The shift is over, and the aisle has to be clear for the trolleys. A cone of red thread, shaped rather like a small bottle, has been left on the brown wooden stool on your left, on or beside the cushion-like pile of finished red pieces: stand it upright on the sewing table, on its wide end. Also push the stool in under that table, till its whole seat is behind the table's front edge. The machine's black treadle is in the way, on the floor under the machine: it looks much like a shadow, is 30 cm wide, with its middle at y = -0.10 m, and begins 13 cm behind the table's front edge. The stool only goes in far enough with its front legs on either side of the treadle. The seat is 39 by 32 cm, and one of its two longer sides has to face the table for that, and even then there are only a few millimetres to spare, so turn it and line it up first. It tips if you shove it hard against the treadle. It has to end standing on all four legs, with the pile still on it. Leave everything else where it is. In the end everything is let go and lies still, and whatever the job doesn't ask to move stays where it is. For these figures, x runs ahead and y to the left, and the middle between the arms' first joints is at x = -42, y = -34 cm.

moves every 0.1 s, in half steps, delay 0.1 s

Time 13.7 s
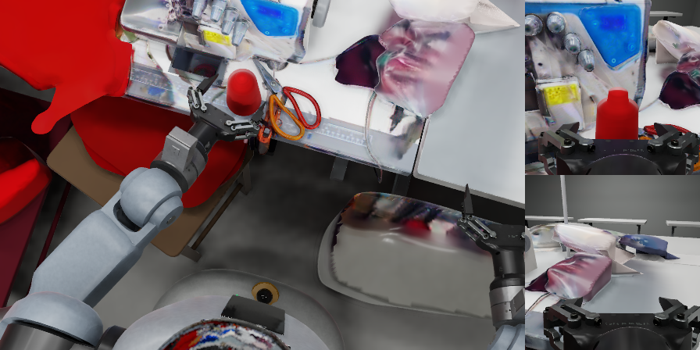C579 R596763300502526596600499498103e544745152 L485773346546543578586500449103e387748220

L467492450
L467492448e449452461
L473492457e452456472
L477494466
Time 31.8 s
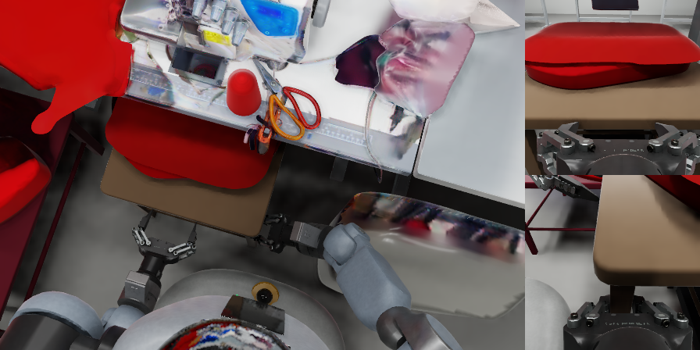C579 R484876290428566521527500596028e559757221 L444853297525547585596500472104e399743189

R501498504 L501500506e490500511
L499502502e490500509
hold
hold
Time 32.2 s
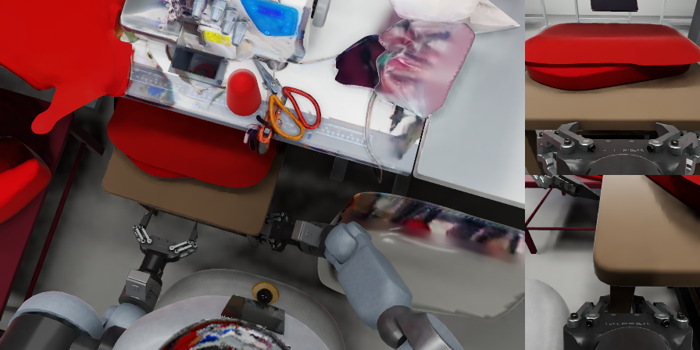C579 R485876291428566521527500596028e559756221 L445853297525547585596500472104e398743190

L496502499
L496502499
L496502499
L496502499
L496502499
L496502499
L496502499
L496502499
L496502499
R496500501 L496502501
R497500503 L494504501
R497500505 L494504501
R495500505 L494504499
R497500503 L494504499
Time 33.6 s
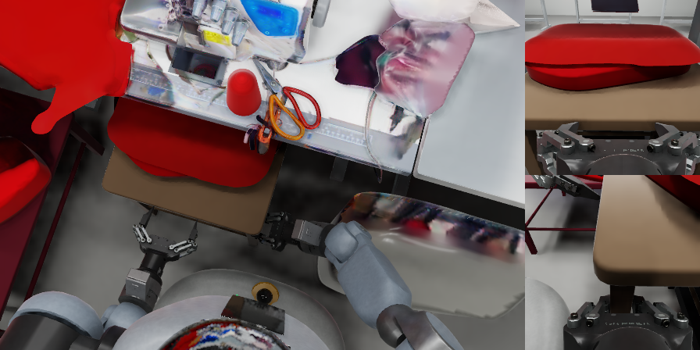C579 R484876291428566520527500596028e559756222 L444853298525547585596500472104e397743191

R497500503 L493506498e491498506
R497500503 L495506497
L495506497
L495506495
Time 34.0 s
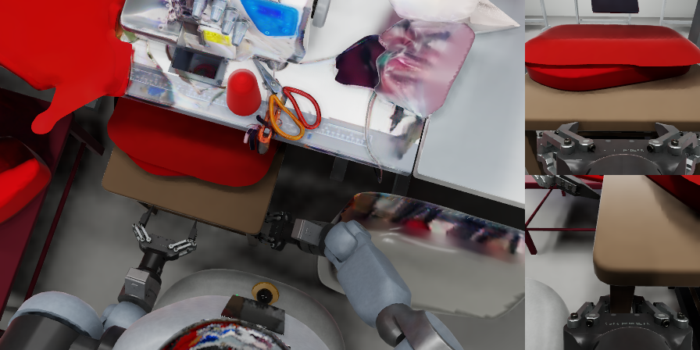C579 R484876292428566520527500596028e559756222 L444853298525546585596500472104e396743192

L497506495
L497506495
L497506495
L497506495
L497504497
L497504497
L497504497
L499502496
L499502496
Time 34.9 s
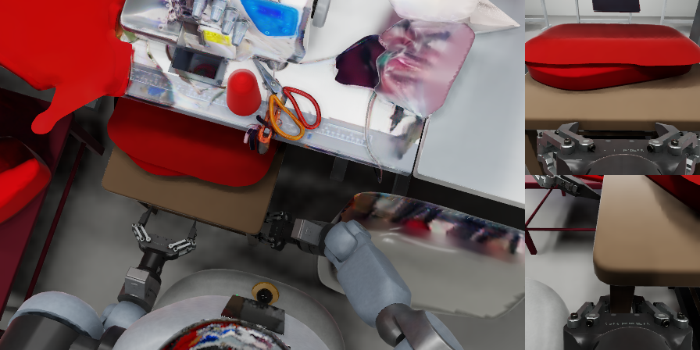C579 R484876292428566521527500596028e559756222 L444853298525547585596500472104e396743192

L499502496
L499502496
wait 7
R498500500500502500540 L500500500500498500500
R498500500500502500540 L500500500500496500500
R517484494500500500538
R542474486498500500519
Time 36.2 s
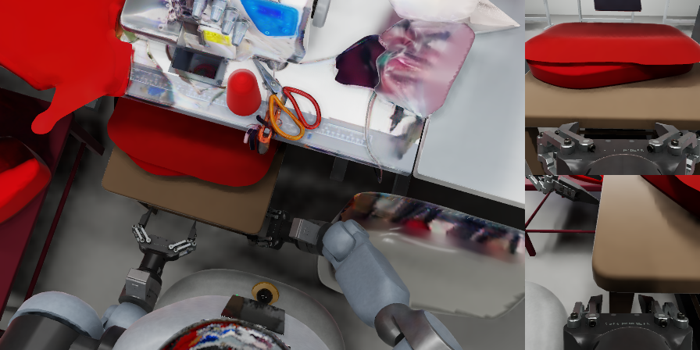C579 R483875292427566521527499596057e560756221 L444854298523547585596500473104e397743191

R560458484498502500506 L501500506
R559446482 L503498512
R555444483 L505498521500502500500e490504519
R550448484 L509496529e489508523
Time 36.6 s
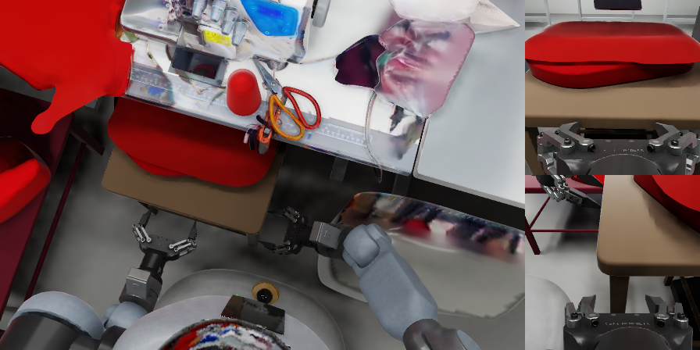C579 R495867289428566521528500596069e571753214 L444854298524548585596500473104e397744192

R534460488 L511492538
R530472489 L515488544
R515486492 L511486538
R509496496 L509486529
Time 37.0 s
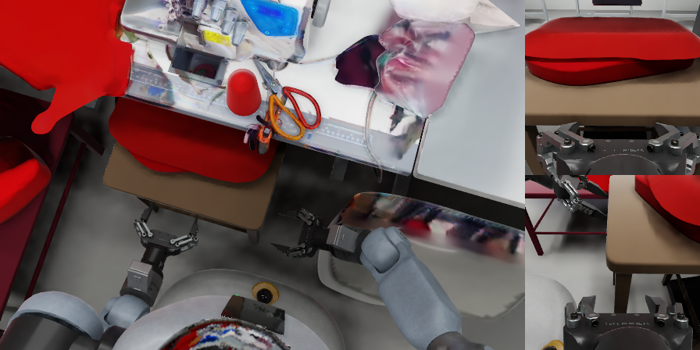C579 R501860287428566521528500596069e579749209 L445855301524549584596501472105e396744194

R503500495 L507488519
R503502495 L506488517
R505502495 L506488517
R505502497 L506488517
R503502497 L506488517
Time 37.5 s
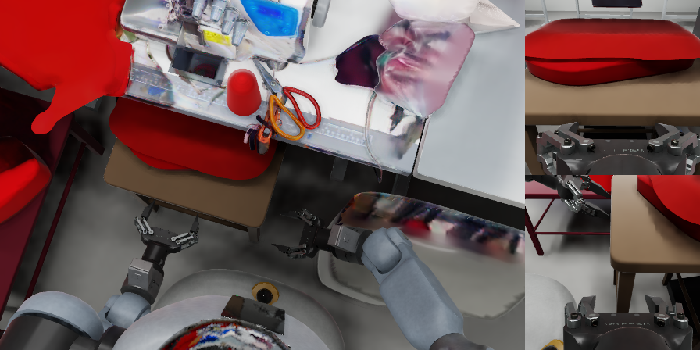C579 R502860287427566521528500596069e580749208 L445855302524549584596501472105e396745195

L506488517
L506488517
L506488517
L506488517
L506488517
L506488517
L500486500
L495484481
L496486484
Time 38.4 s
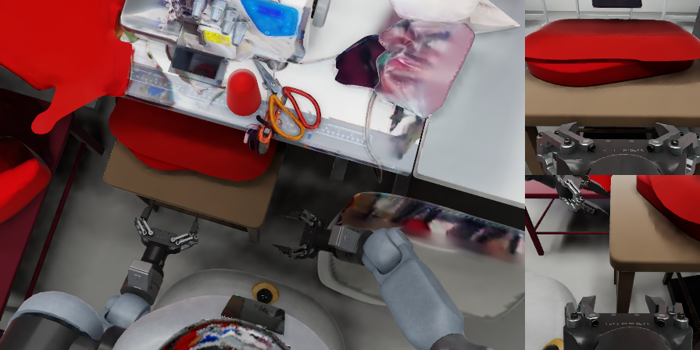C579 R502860286428566521528500596069e580749208 L445854301524548584596500472105e396744194

L500494498
L502498510
L504498516
L506498525
